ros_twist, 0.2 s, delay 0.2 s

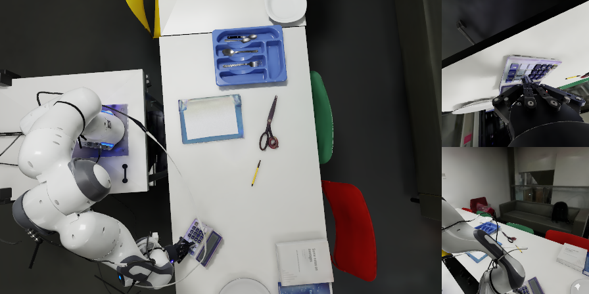R 367 -560 37, 66 2 -75, 24 94 24, 0. Camera 511 -181 1136, 1 6 -100, 100 -5 1

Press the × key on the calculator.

twist: {linear: {x: -0.001, y: 0.018, z: 0.121}, angular: {x: 0.01, y: 0.00, z: 0.00}}
gripper: {position: 0.000}
